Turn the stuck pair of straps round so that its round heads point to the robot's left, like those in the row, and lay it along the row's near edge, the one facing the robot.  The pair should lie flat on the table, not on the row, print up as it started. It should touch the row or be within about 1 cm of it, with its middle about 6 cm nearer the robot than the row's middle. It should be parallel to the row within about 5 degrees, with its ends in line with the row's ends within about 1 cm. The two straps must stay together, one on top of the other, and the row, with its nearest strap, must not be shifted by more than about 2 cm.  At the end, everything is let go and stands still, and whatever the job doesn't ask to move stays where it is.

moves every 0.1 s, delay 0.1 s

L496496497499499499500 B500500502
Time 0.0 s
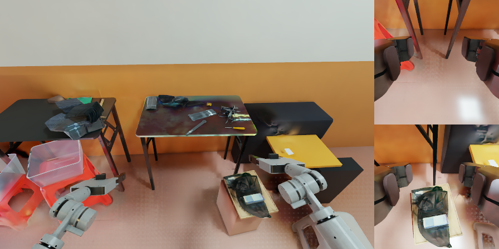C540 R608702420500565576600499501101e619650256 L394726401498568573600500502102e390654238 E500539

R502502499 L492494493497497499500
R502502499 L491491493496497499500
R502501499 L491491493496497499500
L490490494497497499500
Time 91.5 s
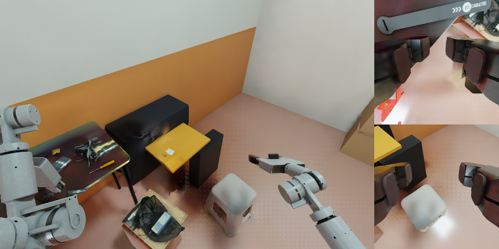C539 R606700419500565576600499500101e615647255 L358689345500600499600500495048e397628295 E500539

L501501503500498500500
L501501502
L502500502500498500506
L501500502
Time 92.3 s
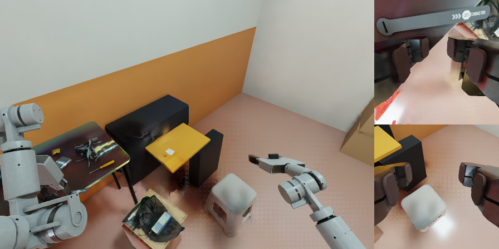C539 R606700419500565576600499500101e615647255 L359689347500600499600500501042e398627296 E500539

L500500501500500500506
hold
hold
L500500500500500500505
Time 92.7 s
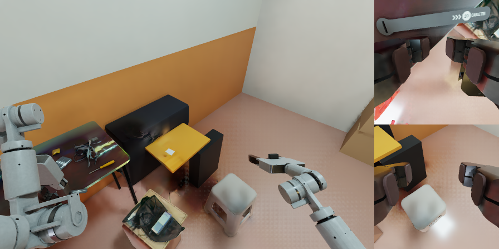C539 R606700419500565576600499500101e615647255 L359689347500600499600500501048e398627296 E500539

hold
hold
L500500500500500500505
hold
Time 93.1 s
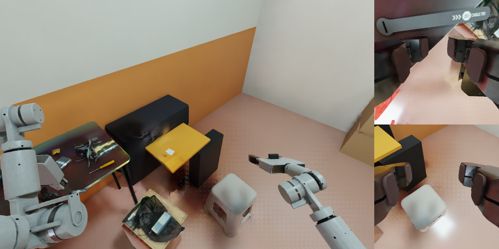C539 R606700419500565576600499500101e615647255 L359689347500600499600500501047e398627296 E500539

hold
L500500500500500500506
hold
hold
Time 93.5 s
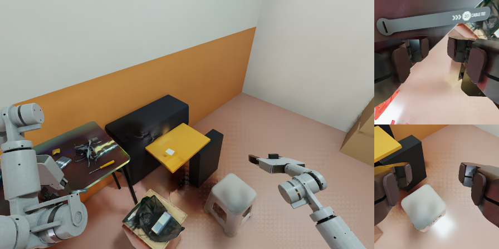C539 R606700419500565576600499500101e615647255 L359689347500600499600500501045e398627296 E500539

L500499500500500500505
hold
hold
L500500500500500500505
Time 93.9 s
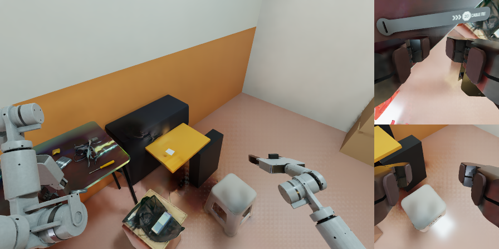C539 R606700419500565576600499500101e615647255 L359689347500600499600500501048e398627296 E500539

hold
hold
L500500500500500500505
hold
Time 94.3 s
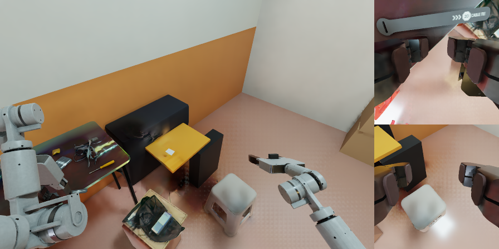C539 R606700419500565576600499500101e615647255 L359689347500600499600500501047e398627296 E500539

hold
L500500500500500500505
hold
hold
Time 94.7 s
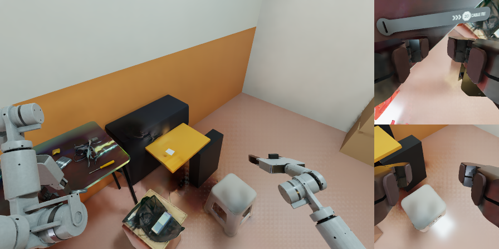C539 R606700419500565576600499500101e615647255 L359689347500600499600500501045e398627296 E500539

L500500500500500500505
hold
hold
L500500500500500500505
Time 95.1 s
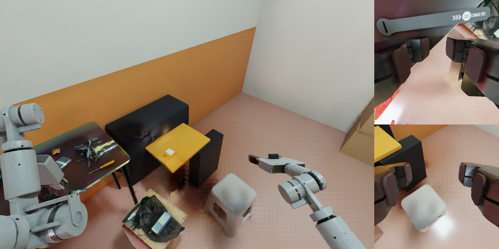C539 R606700419500565576600499500101e615647255 L359689347500600499600500501048e398627296 E500539

hold
hold
L500499500500500500505
hold
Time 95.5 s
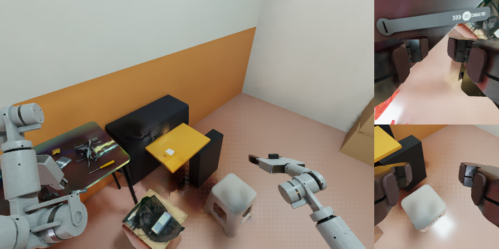C539 R606700419500565576600499500101e615647255 L359689347500600499600500501047e398627296 E500539

hold
L500500500500500500505
hold
hold
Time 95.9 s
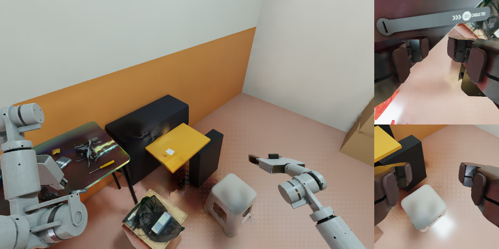C539 R606700419500565576600499500101e615647255 L359689347500600499600500501042e398627296 E500539

L500500500500500500505
hold
hold
L500500500500500500505
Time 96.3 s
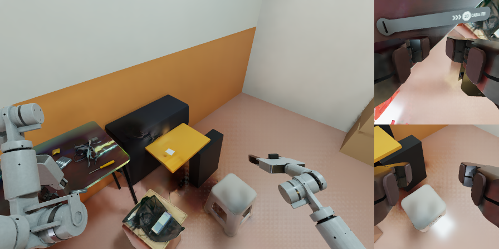C539 R606700419500565576600499500101e615647255 L359689347500600499600500501045e398627296 E500539

hold
hold
L500499500500500500505
hold
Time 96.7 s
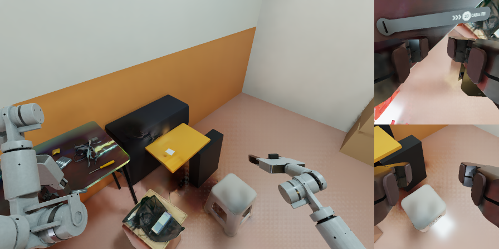C539 R606700419500565576600499500101e615647255 L359689347500600499600500501047e398627296 E500539

hold
L500500500500500500505
hold
hold
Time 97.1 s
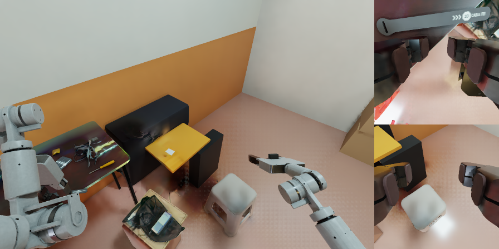C539 R606700419500565576600499500101e615647255 L359689347500600499600500501042e398627296 E500539

L500500500500500500505
hold
hold
L500500500500500500505
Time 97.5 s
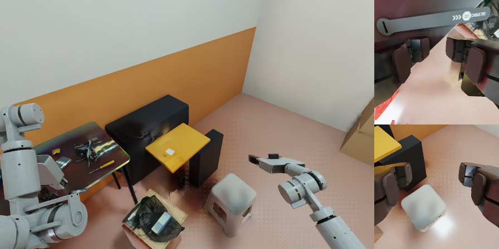C539 R606700419500565576600499500101e615647255 L359689347500600499600500501048e398627296 E500539

hold
hold
L500500500500500500505
hold
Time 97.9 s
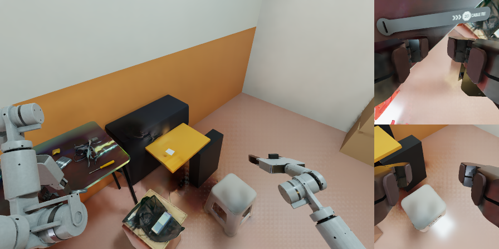C539 R606700419500565576600499500101e615647255 L359689347500600499600500501047e398627296 E500539

hold
L500500500500500500505
hold
hold
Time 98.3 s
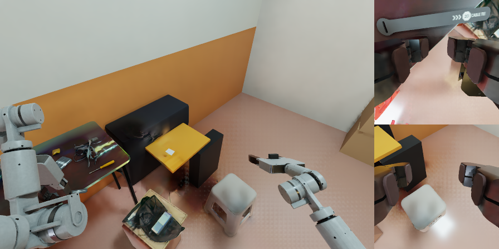C539 R606700419500565576600499500101e615647255 L359689347500600499600500501042e398627296 E500539

L500499501500500500505
hold
hold
L500500500500500500505
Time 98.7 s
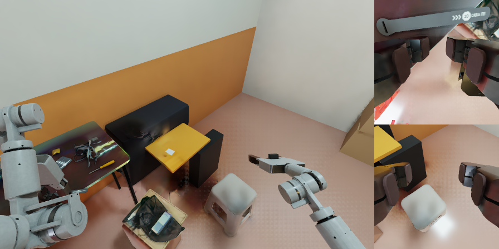C539 R606700419500565576600499500101e615647255 L359689347500600499600500501048e398627296 E500539

hold
hold
hold
L502501505500497500500
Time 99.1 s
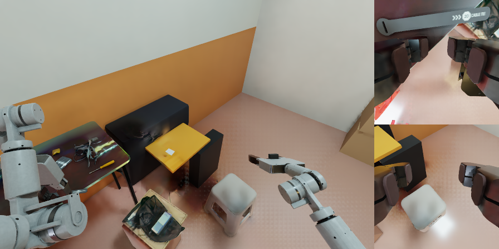C539 R606700419500565576600499500101e615647255 L359689347500600499600500501048e398627296 E500539

L504503510500493500500
L503503510500492500505
L502501509500493500500
L501500509500493500500
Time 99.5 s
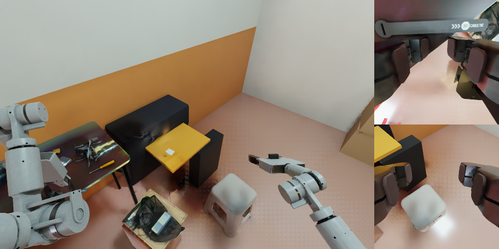C539 R606700419500565576600499500101e615647255 L360690351500600499599500511043e400625298 E500539

L501500509500493500500
L501500511500491500500e496496504
L500499513500489499500e495495505
L499499510500492500500
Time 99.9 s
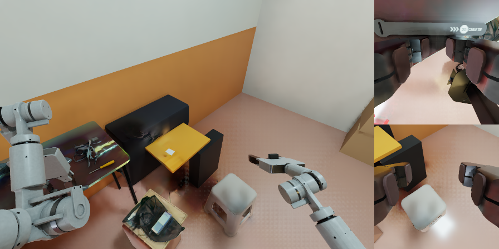C539 R606700419500565576600499500101e615647255 L361691355500600499597500523045e400624299 E500539

L499499511501491500500
L497500513500488500500
L498500512500489500505
L497499512500490500500e494494505
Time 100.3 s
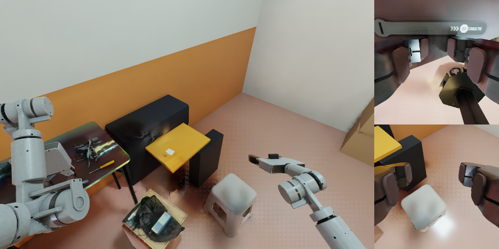C539 R606700419500565576600499500101e615647255 L360690361500600500592500539047e399620303 E500539

L495499512500489500500e491494506
L493499511500489500505
L495499512500489500500
L495499513500488500500
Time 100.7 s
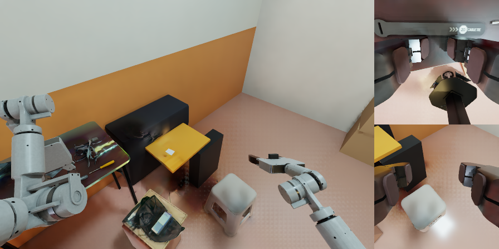C539 R606700419500565576600499500101e615647255 L358690365501600499585500552044e398618305 E500539

L495499512500489500505
L494499511500489500500
L493499512500488500500
L494499511500490500505
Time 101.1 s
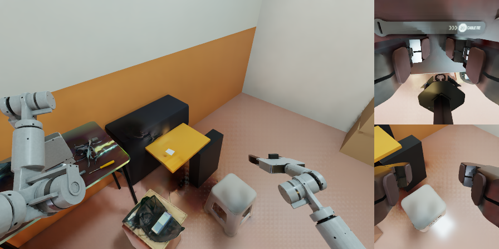C539 R606700419500565576600499500101e615647255 L356690371501600500573500568047e396613308 E500539

L494499509500491500500e491494504
L493500508500491500500e490495503
L492500508500491500505
L495499507500492500500
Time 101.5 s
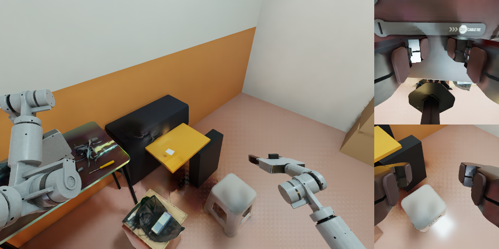C539 R606700419500565576600499500101e615647255 L353690374500600500564500577047e394611310 E500539

L496499506500494500500
L495499505500494500505
L495499505500494500500
L495499505500495500500
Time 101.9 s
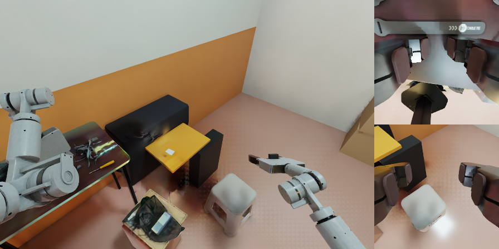C539 R606700419500565576600499500101e615647255 L351690376501600500556500583044e392608312 E500539

L496500504500495500505
L496500503500495500500
L498500502500497500500
L498499502500497500505
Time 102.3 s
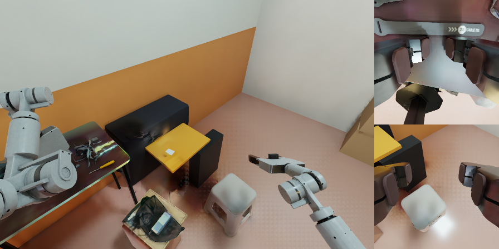C539 R606700419500565576600499500101e615647255 L350690378501600500550500586044e391606313 E500539

L497500503500497500500
L497500503500497500500
L497499502500497500506
L498499502
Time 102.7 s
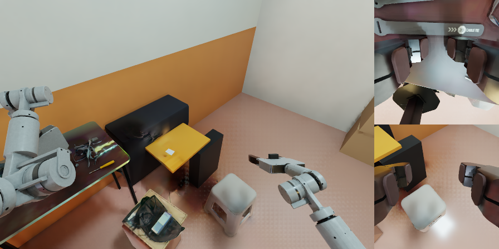C539 R606700419500565576600499500101e615647255 L348690379501600500546500589047e390605313 E500539

L498500502500498500500
L498500501500497500505
L498500501
L498499502500498500500
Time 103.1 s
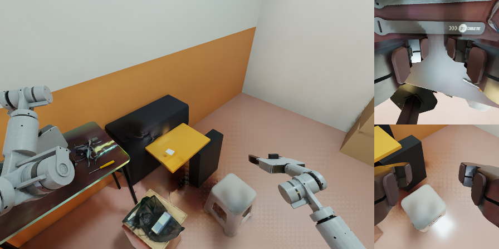C539 R606700419500565576600499500101e615647255 L348690379501600500544500590044e390604314 E500539

L498499502500497500505
L498500501
L498500501
L498500502500500500505
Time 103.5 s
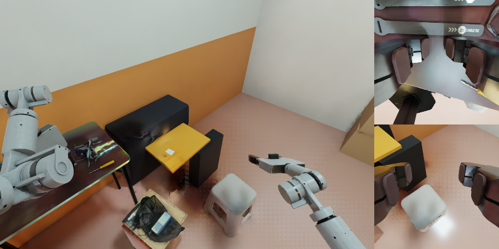C539 R606700419500565576600499500101e615647255 L347690380500600500541500591048e389603314 E500539

L498500502
L498500501
L499499501500499500505
hold
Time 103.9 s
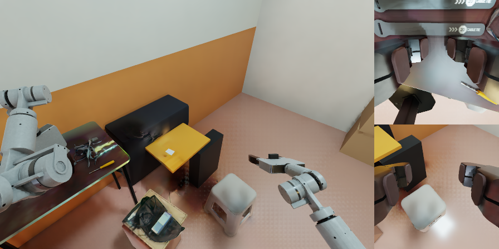C539 R606700419500565576600499500101e615647255 L346690380500600500541500591047e388603314 E500539

hold
L500500500500500500505
hold
hold
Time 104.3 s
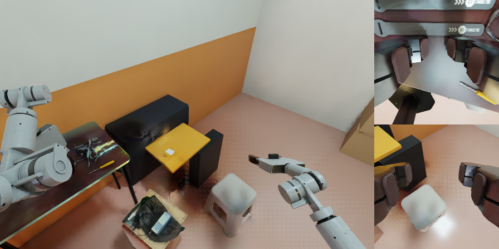C539 R606700419500565576600499500101e615647255 L346690381500600500540500592045e388603315 E500539

L500500500500500500505
hold
hold
hold
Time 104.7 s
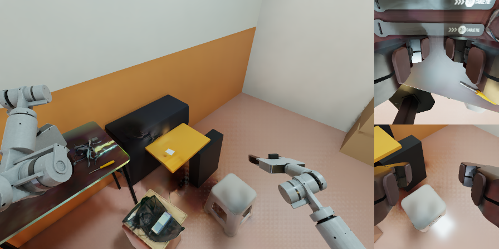C539 R606700419500565576600499500101e615647255 L346690381500600500540500592048e388603315 E500539

hold
hold
L500500500500500500505
hold
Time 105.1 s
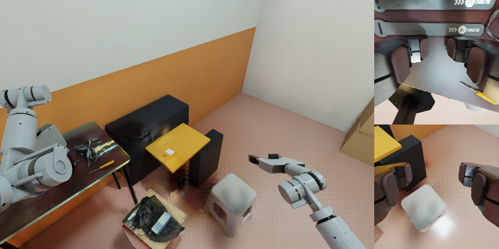C539 R606700419500565576600499500101e615647255 L346690381500600500540500592047e388603315 E500539

hold
L500500500500500500505
hold
hold
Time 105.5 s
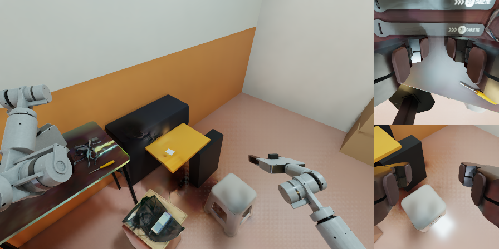C539 R606700419500565576600499500101e615647255 L346690381500600500540500592044e388603315 E500539

L500499500500500500505
hold
hold
L500500500500500500505
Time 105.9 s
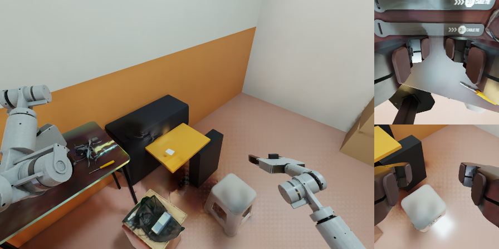C539 R606700419500565576600499500101e615647255 L346690381500600500540500592048e388603315 E500539

hold
hold
L500500500500500500505
hold
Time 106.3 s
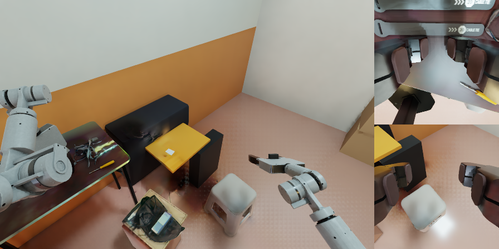C539 R606700419500565576600499500101e615647255 L346690381500600500540500592047e388603315 E500539

hold
L500500500500500500505
hold
hold
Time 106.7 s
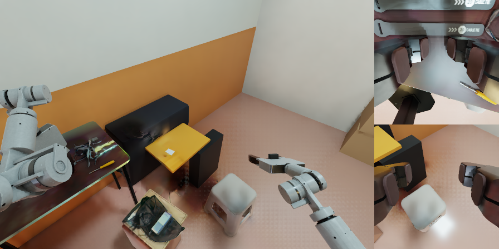C539 R606700419500565576600499500101e615647255 L346690381500600500540500592045e388603315 E500539

L500500500500500500505
hold
hold
L500499500500500500505
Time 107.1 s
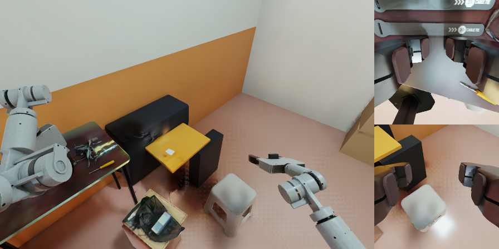C539 R606700419500565576600499500101e615647255 L346690381500600500540500592045e388603315 E500539

hold
hold
L500500500500500500505
hold
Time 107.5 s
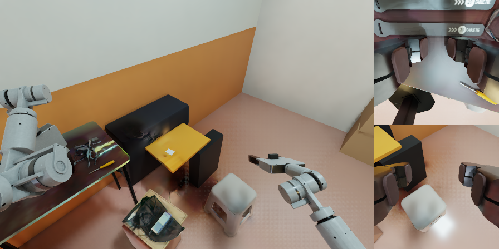C539 R606700419500565576600499500101e615647255 L346690381500600500540500592047e388603315 E500539

hold
L500500500500500500505
hold
hold
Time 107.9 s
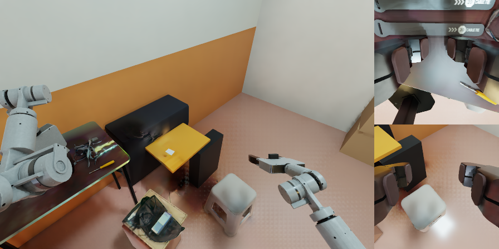C539 R606700419500565576600499500101e615647255 L346690381500600500540500592042e388603315 E500539

L500500500500500500505
hold
hold
L500500500500500500505
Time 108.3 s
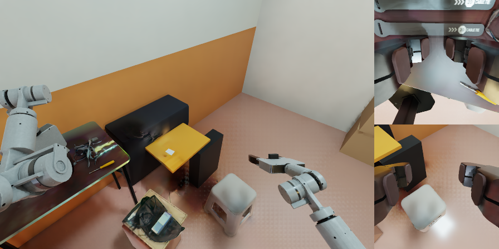C539 R606700419500565576600499500101e615647255 L346690381500600500540500592048e388603315 E500539

hold
hold
hold
hold
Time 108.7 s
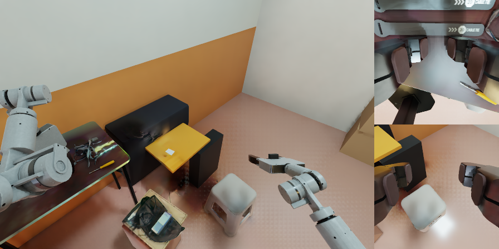C539 R606700419500565576600499500101e615647255 L346690381500600500540500592048e388603315 E500539

hold
hold
hold
hold
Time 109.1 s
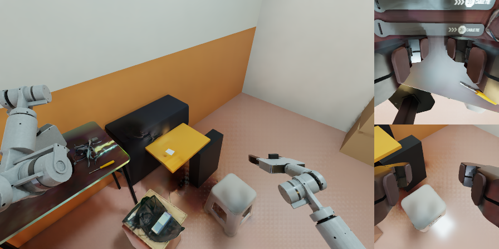C539 R606700419500565576600499500101e615647255 L346690381500600500540500592043e388603315 E500539

hold
hold
hold
hold
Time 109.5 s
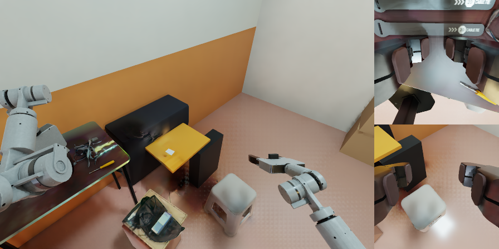C539 R606700419500565576600499500101e615647255 L346690381500600500540500592048e388603315 E500539

hold
hold
L500499500500500500505
hold
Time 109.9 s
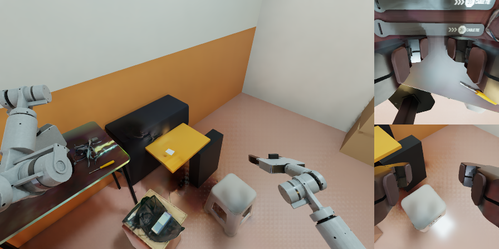C539 R606700419500565576600499500101e615647255 L346690381500600500540500592047e388603315 E500539

hold
hold
hold
hold
